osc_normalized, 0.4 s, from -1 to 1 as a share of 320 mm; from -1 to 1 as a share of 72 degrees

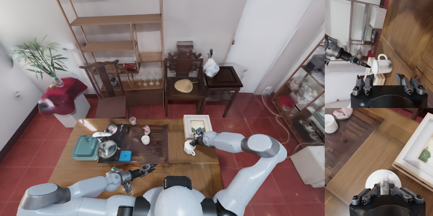R 509 -174 141, 35 27 -89, 59 -80 -1, 16. L 287 112 215, 42 -81 -41, -25 33 -91, 51. Camera -55 37 1254, 65 2 -76, 1 -100 -2

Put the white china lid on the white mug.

[-0.002, 0.002, -0.016, 0.000, 0.000, 0.000, 0.99, 0.000, 0.000, 0.000, 0.000, 0.000, 0.000, -0.16]
